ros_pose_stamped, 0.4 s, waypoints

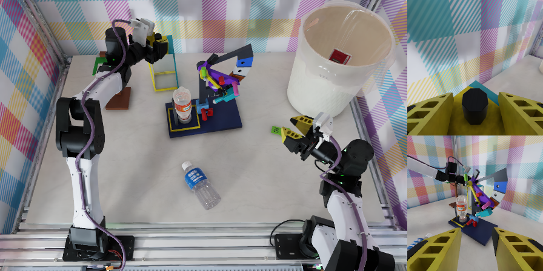R 269 -233 243, 69 72 3, 72 -69 -1, 37. L 634 145 220, 77 -61 -18, -61 -79 1, 53. Camera -166 -6 948, 50 1 -87, -1 -100 -1
right_pose: {position: {x: 0.2688, y: -0.2331, z: 0.2431}, orientation: {x: -0.640, y: -0.272, z: -0.660, w: 0.284}}
right_gripper: {position: 0.0366}
left_pose: {position: {x: 0.6341, y: 0.1449, z: 0.2205}, orientation: {x: 0.728, y: -0.248, z: 0.604, w: 0.211}}
left_gripper: {position: 0.0532}

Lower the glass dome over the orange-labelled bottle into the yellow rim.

right_pose: {position: {x: 0.2689, y: -0.2331, z: 0.2428}, orientation: {x: -0.641, y: -0.271, z: -0.659, w: 0.285}}
right_gripper: {position: 0.0368}
left_pose: {position: {x: 0.6340, y: 0.1451, z: 0.2237}, orientation: {x: 0.726, y: -0.249, z: 0.607, w: 0.207}}
left_gripper: {position: 0.0000}
